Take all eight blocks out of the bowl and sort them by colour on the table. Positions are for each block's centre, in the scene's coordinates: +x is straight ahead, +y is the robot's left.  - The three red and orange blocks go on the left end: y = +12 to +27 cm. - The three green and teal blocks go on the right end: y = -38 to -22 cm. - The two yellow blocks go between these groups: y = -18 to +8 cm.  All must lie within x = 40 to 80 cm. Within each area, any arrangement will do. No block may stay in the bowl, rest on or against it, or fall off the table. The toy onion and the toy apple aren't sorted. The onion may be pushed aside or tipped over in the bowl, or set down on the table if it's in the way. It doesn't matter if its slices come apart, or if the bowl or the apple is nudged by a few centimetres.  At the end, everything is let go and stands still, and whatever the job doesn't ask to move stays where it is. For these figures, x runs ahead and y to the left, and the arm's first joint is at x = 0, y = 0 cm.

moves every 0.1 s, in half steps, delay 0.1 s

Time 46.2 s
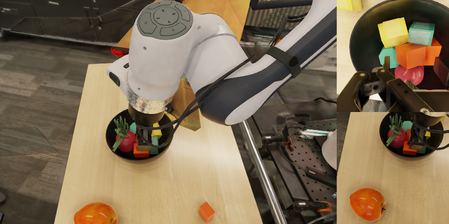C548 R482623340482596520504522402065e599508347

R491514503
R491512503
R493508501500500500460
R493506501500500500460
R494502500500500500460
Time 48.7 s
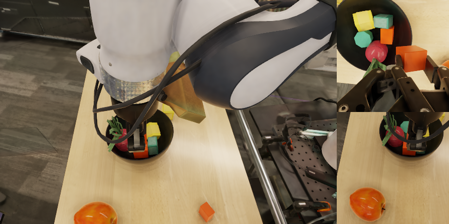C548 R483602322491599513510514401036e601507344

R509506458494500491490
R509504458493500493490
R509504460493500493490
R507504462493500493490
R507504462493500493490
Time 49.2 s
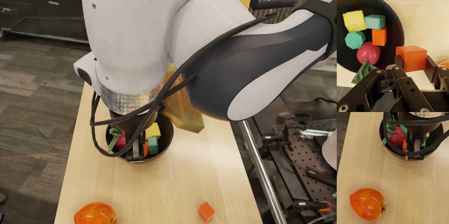C548 R483605318493599512511512401036e600509343

R507500468493500493490
R507496470494500494490
R506494475494500494490
R507492476494500494490
R509492477494502494490
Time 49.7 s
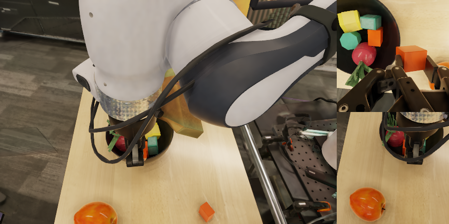C548 R483606317493599511511512401036e599509343

R509492477494500494490
R507492482497500494490
R504494487
R503498494
hold
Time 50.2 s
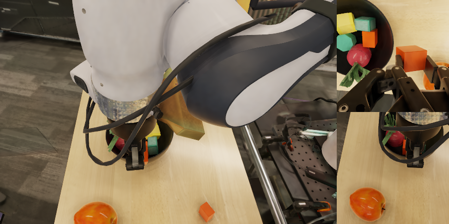C548 R484605314496599509511510401036e598509343

hold
hold
hold
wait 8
R500516483494498497490
R500534463489498494490
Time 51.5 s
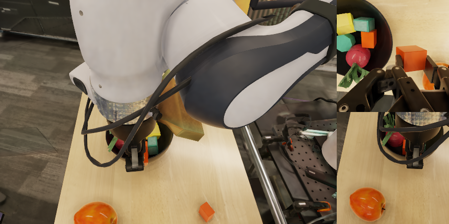C548 R484605313496600509511509401036e597510342

R499552445483498491490
R496564434479498490490
R491570428475498489490
R485572428473498490490
R482572431472498491490
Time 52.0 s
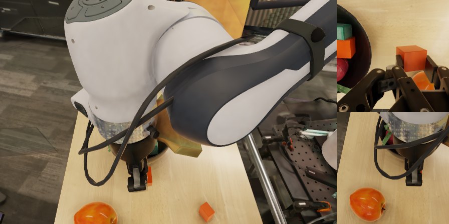C548 R486614305504600498513498401036e593513342

R481572435472498491490
R482572442475498491490
R483570449476498493490
R483562460482498496490
R483554472487500499490
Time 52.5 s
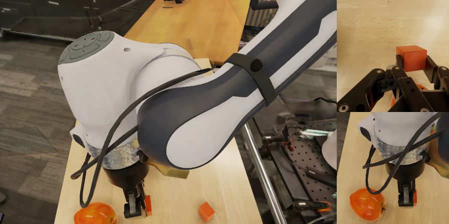C548 R486626295512598484514482403036e585519342

R486542480490500501490
R487532484494502503490
R489524486
R490518487
R492512489497502503516
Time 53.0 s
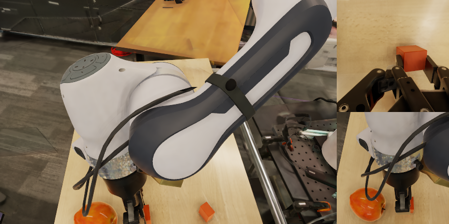C548 R485633294514597481514479403036e581522342

R492510489497502503516
R492510489497502503516
R492508489497502503510
R489480491497502506500
R490452496
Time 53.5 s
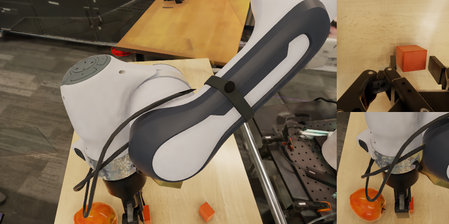C548 R485633293513597480514478403052e581522342

R490416510499500513507
R496386524501500521507
R503378542503498525512
R511382557505498528507
R519406571505498528511
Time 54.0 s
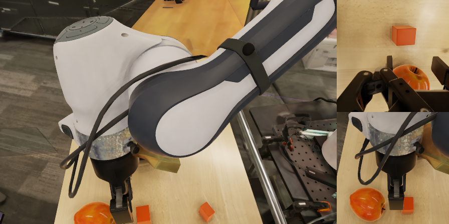C548 R479619295503598479516478404063e586518343

R524428581507498530506
R524448589507498530510
R525460593507498530505
R526468598505498528507
R526474601505498528500
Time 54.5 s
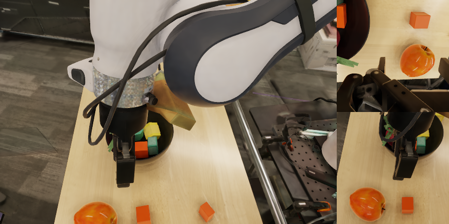C548 R477605308485597480521484404077e598509347

R526478601505498528500
R526480601507498530500
R525488599505498528500
R526494598505498528500
R526510595505498528500
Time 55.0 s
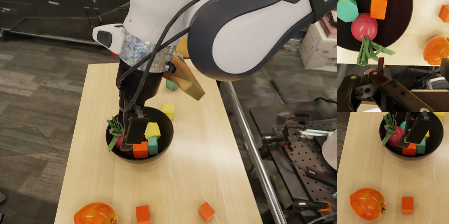C548 R476601325468593482525490404080e607504349

R525524593505498528500
R525542577506498525500
R525550560507498521500
R525548543506498517500
R522534526506498511500
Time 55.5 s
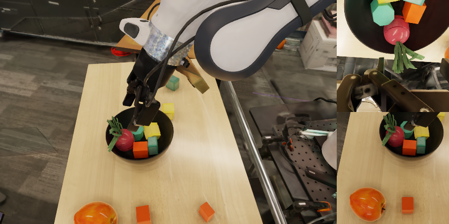C548 R476607339454587483527495404080e610503351

R517530517504498510500
R513528510504500510500
R511530509503500509500
R513530507504500507500
R511528509504500507500
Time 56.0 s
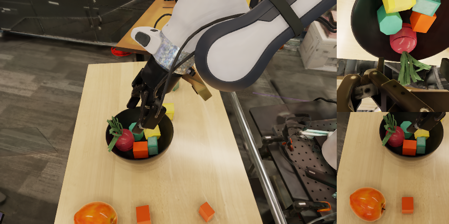C548 R477612341450585483527497404080e609504351

R511526509504500507500
R511524509504500507500
R511522509504498504500
R510518507
R510512507
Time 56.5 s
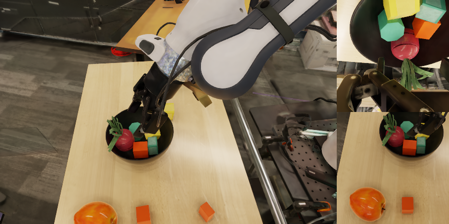C548 R477616342447583483528498404080e607505351

R510506507
R508504506
R508502506
R510504504
R508502503
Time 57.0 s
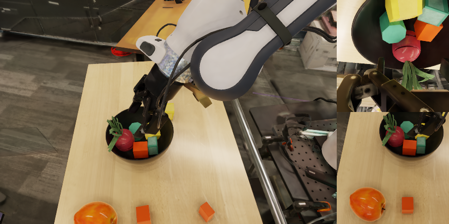C548 R477616342447583484528499404080e606505351

R507500501
R504498501
R503496500
R503496500
R503496500
R503496500
R503496500
hold
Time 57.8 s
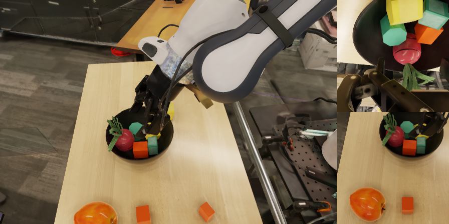C548 R478617343447583484528500404080e607505351

hold
hold
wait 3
R486516494501500493491
R470530490503500486491
R465542490503502483493
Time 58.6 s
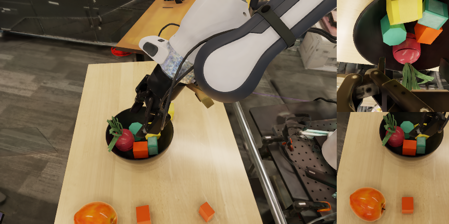C548 R478617342447584485529501404074e607505351

R459548490503502486500
R458546491501504490500
R462540493501502493500
R467528496
R472518497
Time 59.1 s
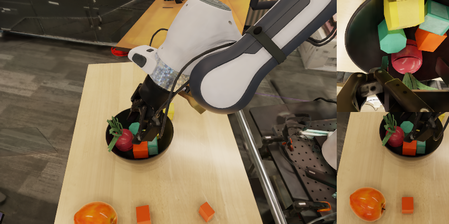C548 R476623341452587486529500404070e602507351

R476512498
R477510497
R479510498
R479512498
R477518497
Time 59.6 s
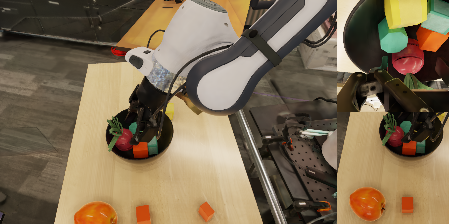C548 R474623341453587486529501404070e600508351

R479524496
R482526496
R483526497
R484522498
R484518498
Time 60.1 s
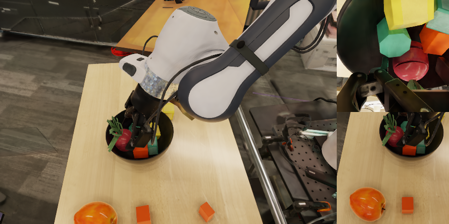C548 R472628340454588486528500404070e596510351

R484514498
R487514499
R489510500500502503460
R489506500501502504460
R492500500501502504460
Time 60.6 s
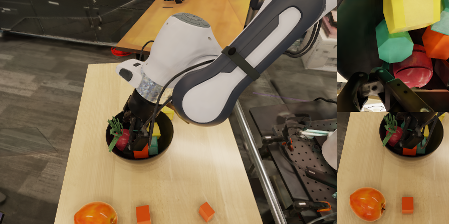C548 R470631340455588486528499404063e593512351

R493498501501502504460
R496496501501502504460
R496496501501502504460
R504482504500500503460
R511466506
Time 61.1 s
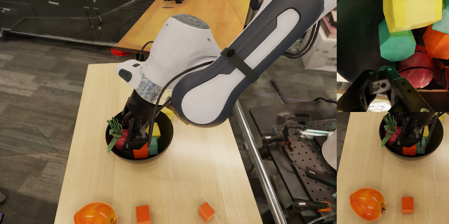C548 R470631340455588486528499404051e593512351

R527436510
R541408513
R554396526
R563396536500498500490
R559416557500496500490
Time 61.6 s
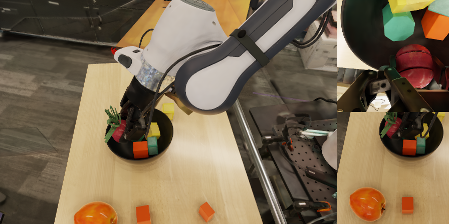C548 R470620341453587486528500404051e598509351

R553440574500494500490
R539466585499492501490
R529482589497490503490
R519494582497490503490
R514496568497488503490
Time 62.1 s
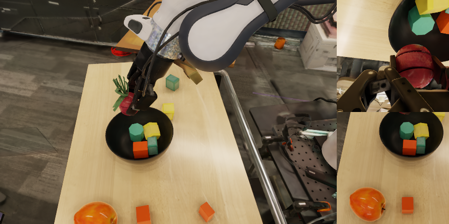C548 R474611355452586485529500404051e607505353

R507494552497490503490
R501492530497490503490
R498494521497492503490
R496498518497492503490
R496502518496492501490
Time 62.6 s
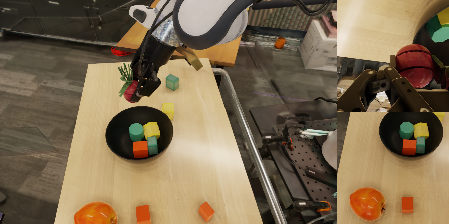C548 R475611365451586484532500405051e607505356

R496502521496494501490
R496502521496494501490
R494502520496494504490
R496500518496494504490
R497500514497494503490
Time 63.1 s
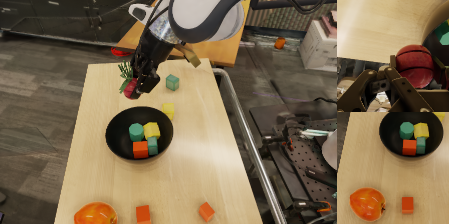C548 R474612369451586483533500406051e605506357

R497498508497494503490
R499496501497494503490
R499496499497494503490
R500496497496494501490
R500496497496496501490
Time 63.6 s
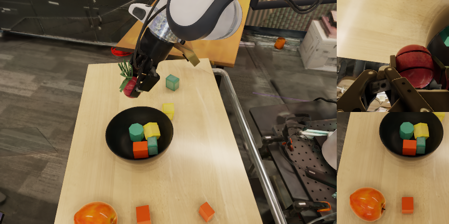C548 R473613370451585482534500406051e605506358

R500496500
hold
hold
R501498496
hold
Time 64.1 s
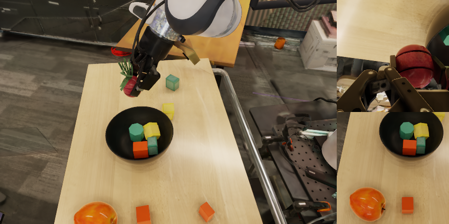C548 R473612370451585480535499406051e605506358

hold
hold
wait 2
R497518520500506500490
R493538538500514503490
R490560552500520503490
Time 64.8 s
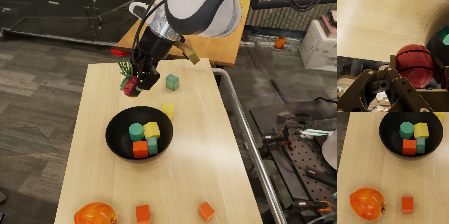C548 R473613371451585480534498406051e604506358

R484574561501526504490
R484582555501526504490
R483582548503526506490
R483572534503520506490
R481560524504514504490
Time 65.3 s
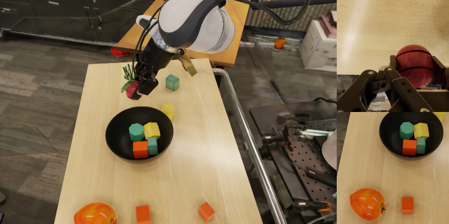C548 R473625380447584486520496402051e598510361

R484546515504508504490
R486534511504506504490
R487524510506504503490
R490518510506502503490
R491510508506502503515
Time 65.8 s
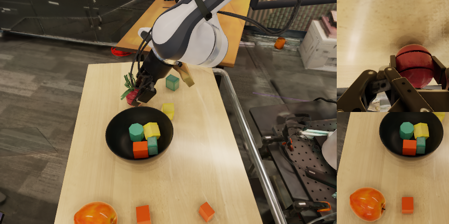C548 R472633381446583488516496401051e593514364

R491506508506502503515
R494504508506502503515
R494504508504502501509
R508478511
R523452511
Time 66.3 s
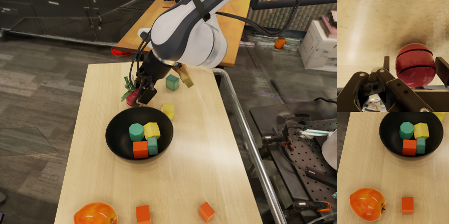C548 R471633381445583488516496401067e593514364

R541416513
R562386515
R582372503501506490500
R595370493502514482500
R586398465503522472500
